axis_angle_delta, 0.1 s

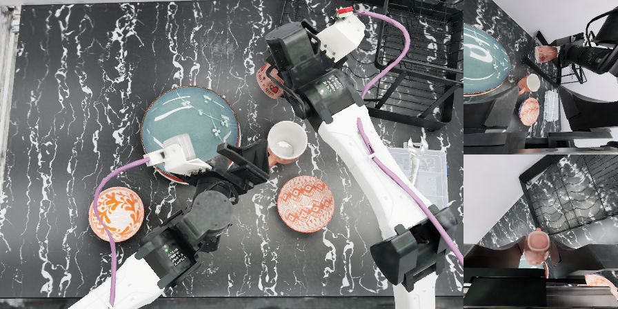R 523 -90 198, 73 -21 -65, -54 -77 -36, 56. L 336 21 229, 94 -22 -27, 6 -66 75, 90. Camera 123 39 1025, 25 0 -97, -1 -100 0

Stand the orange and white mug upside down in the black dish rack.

right position: 3.0 -3.7 0.4; rotation: -0.93 -0.28 -0.23 12.7; gripper: 1.5
left position: -0.3 -1.9 -2.5; rotation: 0.89 0.19 -0.42 12.7; gripper: 9.0
